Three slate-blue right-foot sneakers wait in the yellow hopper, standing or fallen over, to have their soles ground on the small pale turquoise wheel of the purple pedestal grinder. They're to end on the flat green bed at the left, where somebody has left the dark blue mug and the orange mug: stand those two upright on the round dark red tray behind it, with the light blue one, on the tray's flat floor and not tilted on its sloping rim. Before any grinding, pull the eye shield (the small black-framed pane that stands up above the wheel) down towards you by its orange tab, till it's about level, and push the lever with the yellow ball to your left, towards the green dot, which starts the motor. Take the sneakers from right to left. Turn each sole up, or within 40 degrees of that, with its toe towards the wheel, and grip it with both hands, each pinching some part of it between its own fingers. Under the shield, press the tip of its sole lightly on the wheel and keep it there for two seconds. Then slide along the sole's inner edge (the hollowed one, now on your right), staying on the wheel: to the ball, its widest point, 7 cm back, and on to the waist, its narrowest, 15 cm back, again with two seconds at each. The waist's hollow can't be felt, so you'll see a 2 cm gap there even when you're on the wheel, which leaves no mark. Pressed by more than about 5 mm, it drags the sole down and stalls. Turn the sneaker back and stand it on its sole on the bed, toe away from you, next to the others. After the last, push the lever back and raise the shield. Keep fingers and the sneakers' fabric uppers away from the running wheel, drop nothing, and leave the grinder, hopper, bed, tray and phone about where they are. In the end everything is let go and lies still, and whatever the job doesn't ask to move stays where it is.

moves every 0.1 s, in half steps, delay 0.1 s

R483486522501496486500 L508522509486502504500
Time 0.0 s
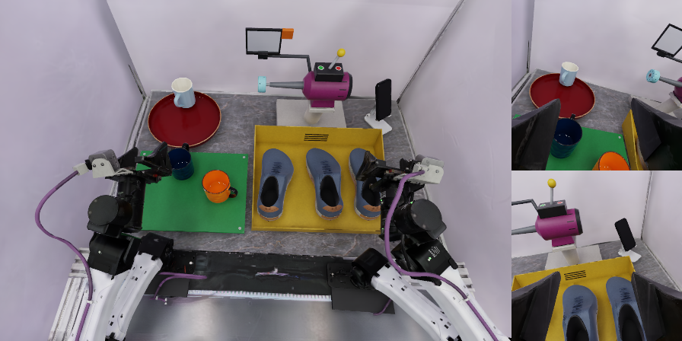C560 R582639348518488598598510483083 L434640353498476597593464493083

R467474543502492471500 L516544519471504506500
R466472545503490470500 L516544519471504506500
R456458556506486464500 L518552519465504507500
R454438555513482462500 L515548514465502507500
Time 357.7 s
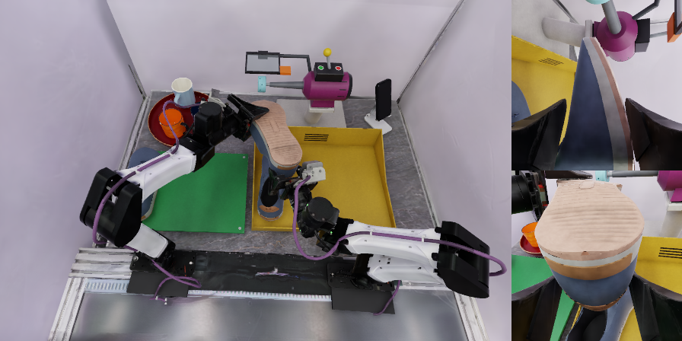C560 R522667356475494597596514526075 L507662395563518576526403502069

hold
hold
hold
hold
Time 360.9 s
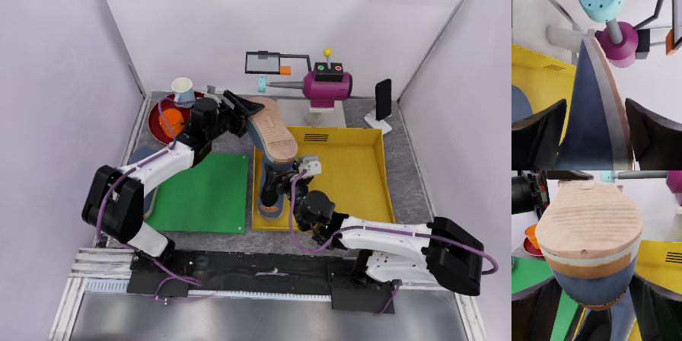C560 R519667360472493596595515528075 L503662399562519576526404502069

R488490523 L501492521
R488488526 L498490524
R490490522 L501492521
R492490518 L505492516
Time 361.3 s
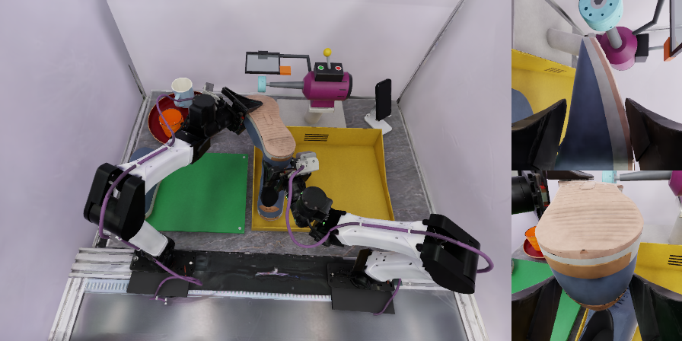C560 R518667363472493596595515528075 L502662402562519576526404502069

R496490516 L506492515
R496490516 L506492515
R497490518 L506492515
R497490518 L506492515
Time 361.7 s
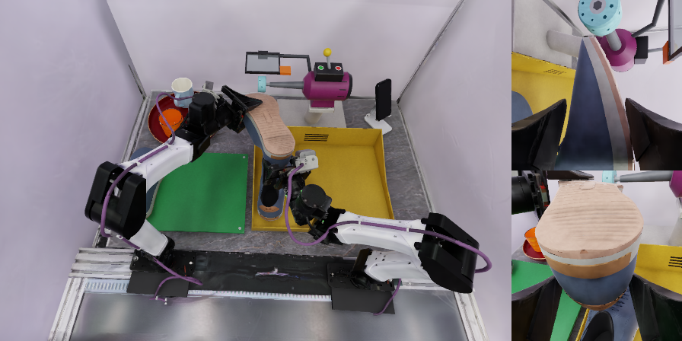C560 R518666364472493596595515528075 L502661403562519576526404502069

R497490518 L506492515
R496490516499506498500 L506492515
R496492514499506498500 L507494512
R495492512499506498500 L506496510
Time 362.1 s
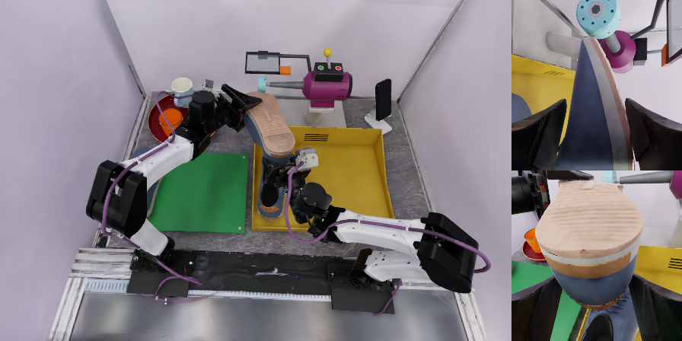C560 R518666365472493596595515529075 L502661404562518576526404502069

R497494511499506498500 L507496508
R497492511499506498500 L507496508
R499494510499506498500 L509496507
R501494506 L507496508
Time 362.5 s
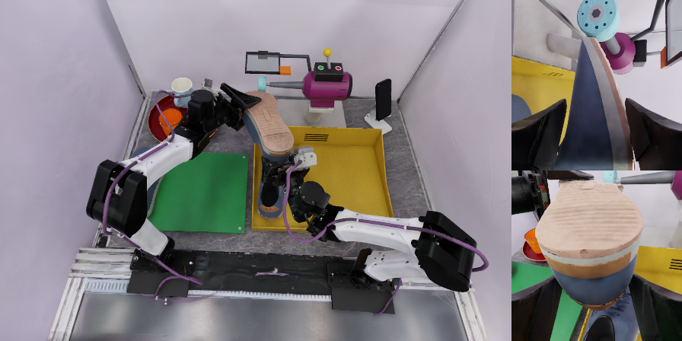C560 R517665366473493596595515528075 L501660405562518576526403502069

R504498502 L506500503
L504500500
R504498502
R504498502 L503496498
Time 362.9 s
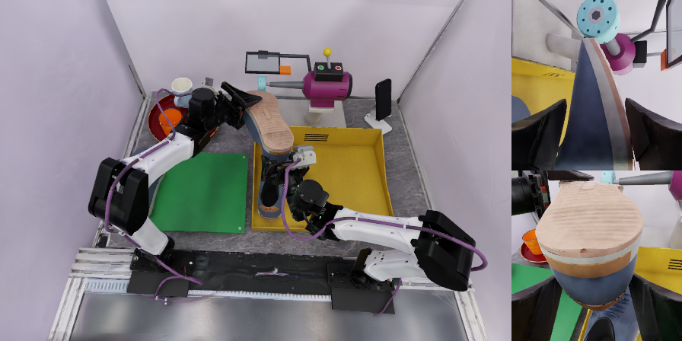C560 R517665366474494596595515527075 L502661405563519576526403503068

L502496499
L503496498
L503496498
L502496499
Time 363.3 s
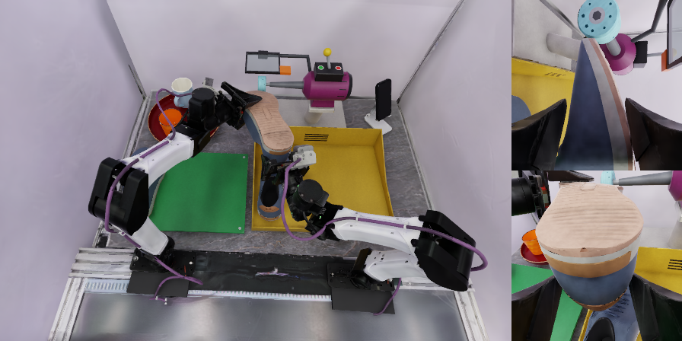C560 R517665366474494596595515527075 L502661406562519576526403503068

L502496499
L502496499
L502496499
L502496499
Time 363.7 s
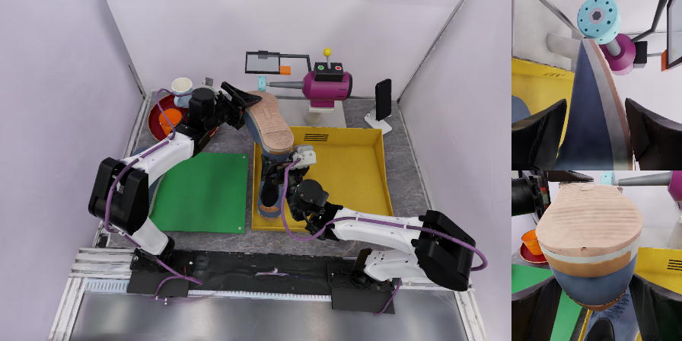C560 R517665366474493596595515526075 L502661406562519576526403503068

hold
hold
hold
hold
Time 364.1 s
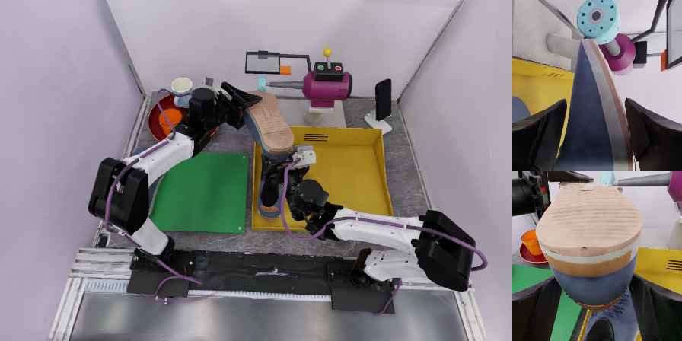C560 R517665366474493596595514526075 L502661406562519576526403503068

hold
hold
hold
hold
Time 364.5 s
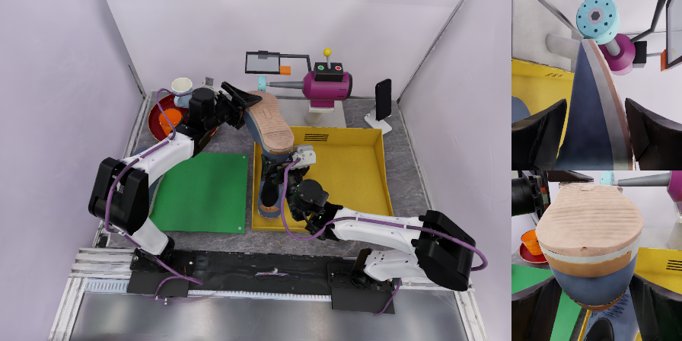C560 R517665366475493596595514526075 L502661406562519576526403502068

hold
hold
hold
hold
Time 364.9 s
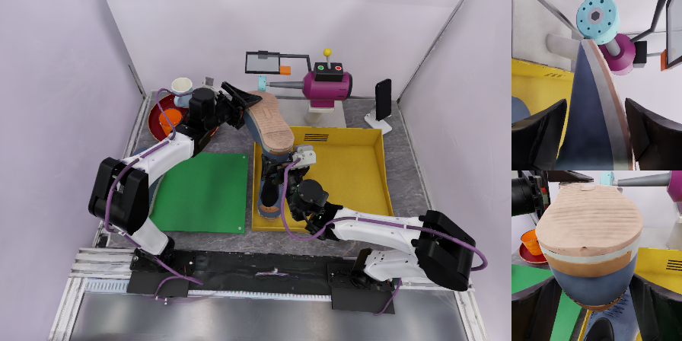C560 R517665366475493597595514526075 L502661406562519576526404502068

hold
hold
hold
hold
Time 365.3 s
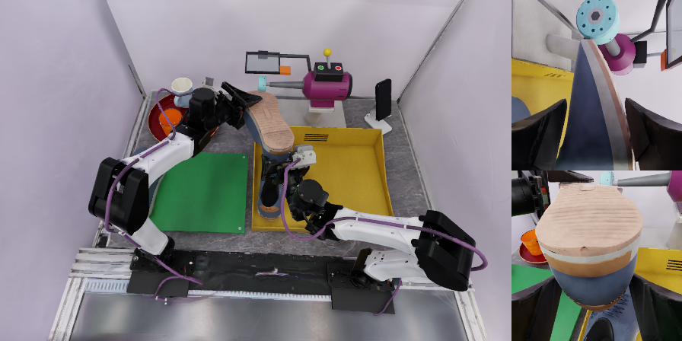C560 R517665366475493597595514526075 L502661406562519576526404502068

hold
hold
hold
hold
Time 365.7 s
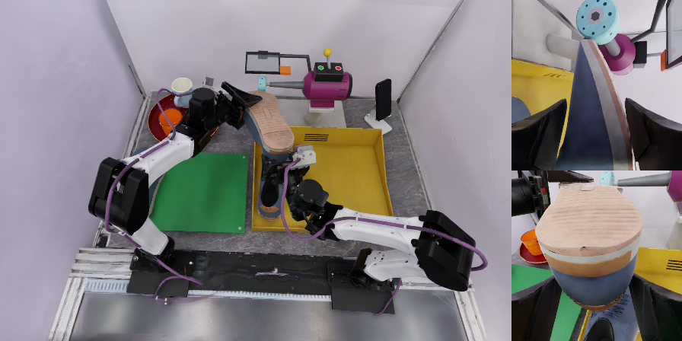C560 R517665366475493597595515526075 L502661406562519576526404502068

hold
hold
hold
hold
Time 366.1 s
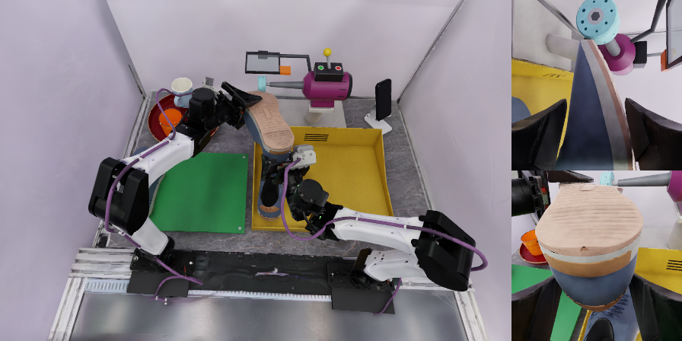C560 R517665366475493596595515526075 L502661406562519576526404502068

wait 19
R500504500
hold
R502504499
R500504500
hold
hold
hold
hold
hold
hold
hold
hold
R493504500 L493500500
R487504501 L487500501
R480504502 L479500501
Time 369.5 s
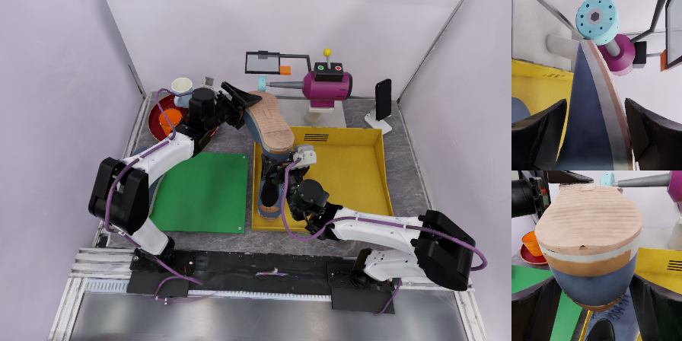C560 R517665366475493596595515526075 L501661406562519576526404502068

R476502503 L475500501
R473500502 L473498502
R474496504 L473498502
R480492502 L478496499
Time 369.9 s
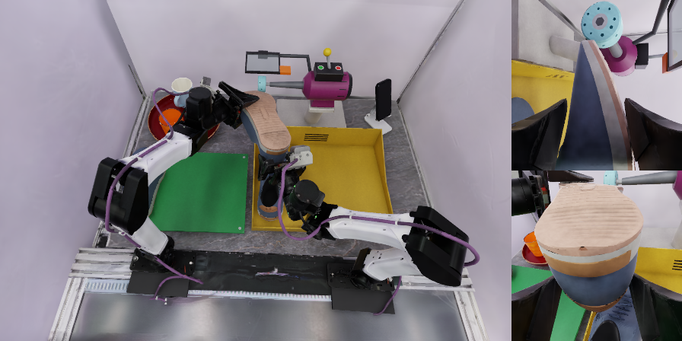C560 R515666367474492596595516527075 L499661407562520576527404503067

R483492503 L481494500
R481492504 L479494501
R481492507 L478494502
R479492508 L476494503
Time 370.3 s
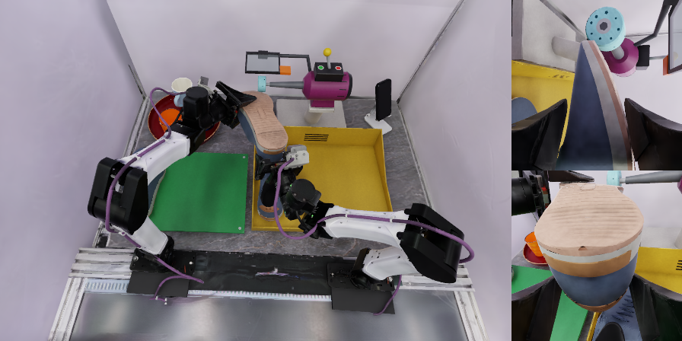C560 R513666368474493596595516527075 L497662407562520576527404503067

R484490505 L483492499
R489490502 L487490498
R493490500 L491490496
R494490501 L492490495
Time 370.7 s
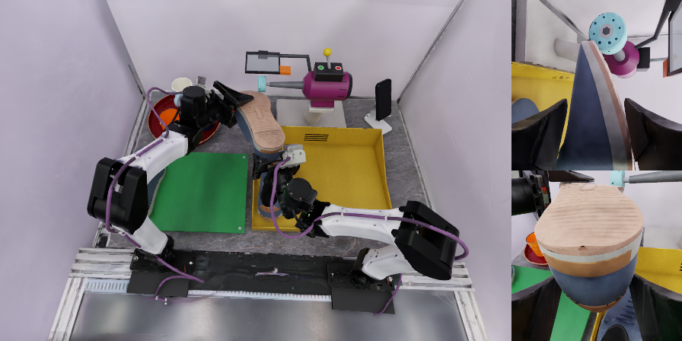C560 R511667368474493596595516527075 L495662408562520576527404503067

R494490501 L492490495
R494490501 L492490495
R496490500 L494492497
R496492500 L495492496
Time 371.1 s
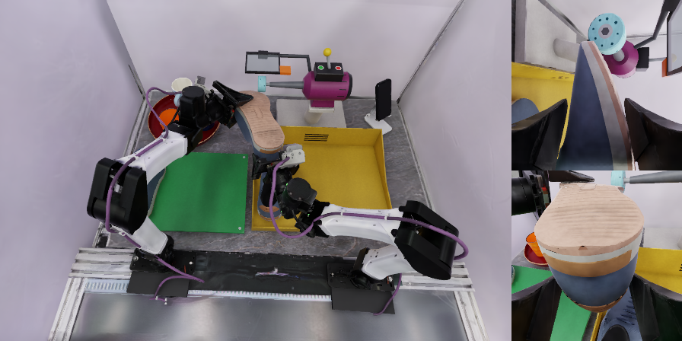C560 R511666368474493596595516527075 L495662408562519576527404503067

R498494501 L498496497
hold
L502506499
L502510499
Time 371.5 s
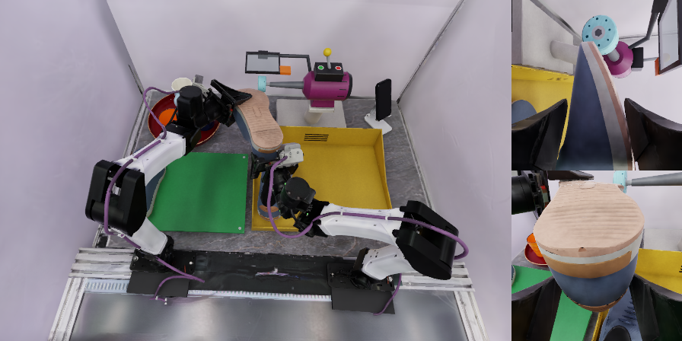C560 R510665368474493596595515527075 L494660408562517576526403500067

L502510499
L502510499
L502508499
L502508499
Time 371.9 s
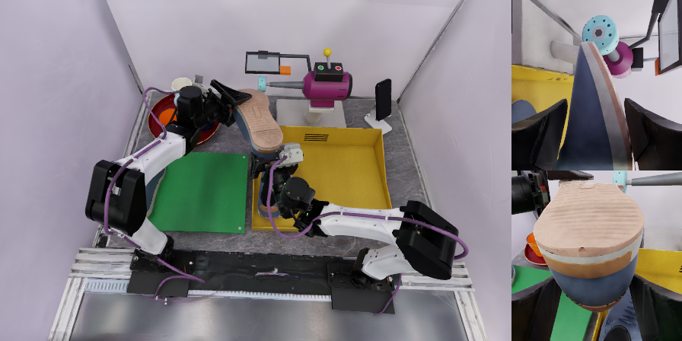C560 R510665368474493596595515527075 L494660408562517576526403501067

L503508501
L503506501
L502506499
L502506499
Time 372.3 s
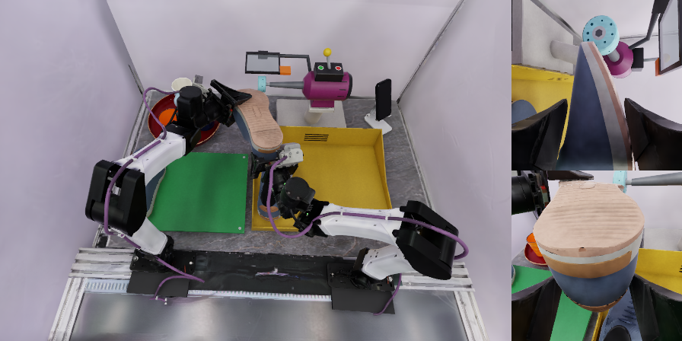C560 R510665368474493596595515527075 L494660408562517576526403501066

L503506501
L502506499
L502506499
L502506499
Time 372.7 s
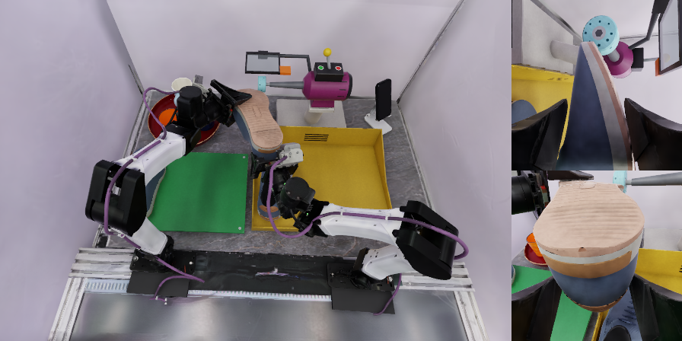C560 R510665368474493596595515527075 L494660408562517576526403501066

L502506499
R501500502 L501506502
R500500504 L502506503
R500500504 L502506503
